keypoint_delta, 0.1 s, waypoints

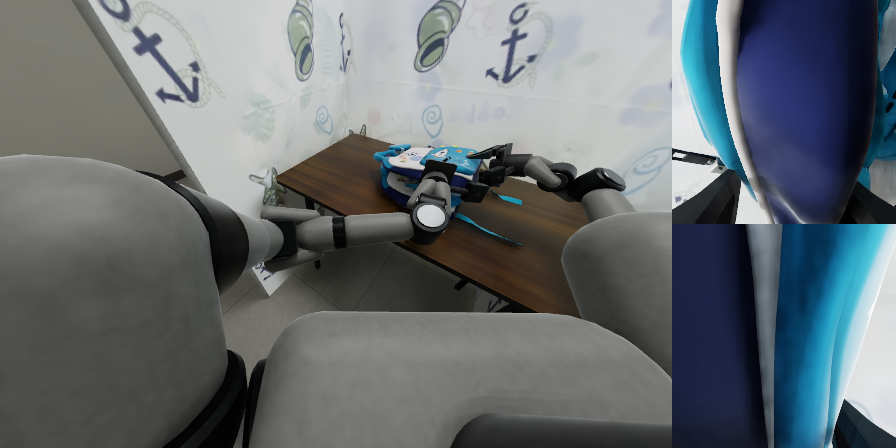R 406 293 528, -61 39 69, -26 -92 30, 49. L 277 287 464, 42 28 86, -12 96 -25, 47. Base. Camera 426, 0 72 69, 100 0 0

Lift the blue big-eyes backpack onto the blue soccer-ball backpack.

R498512500490465511510535489 L500514500505462510495538490
